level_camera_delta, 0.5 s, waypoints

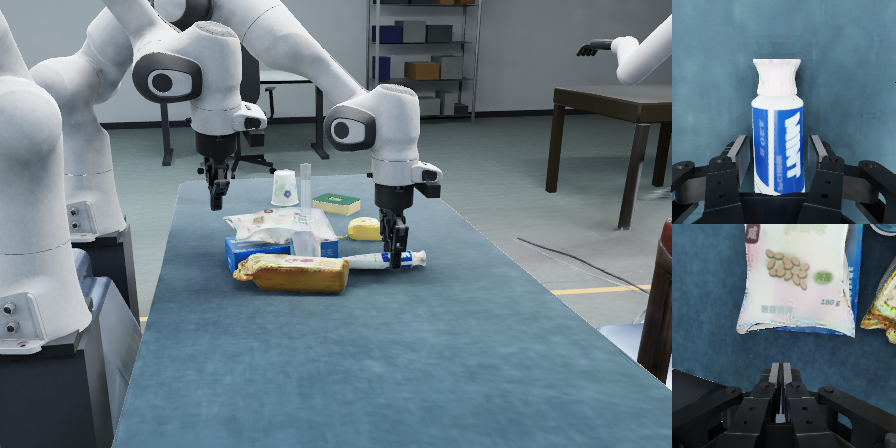R -230 332 1188, -10 96 26, 34 27 -90, 1. L 111 452 1196, 0 100 0, 17 0 -99, 44. Camera 477, 0 30 95, 100 0 0

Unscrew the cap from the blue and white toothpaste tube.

R500500500500500500499 L501498500500500499468
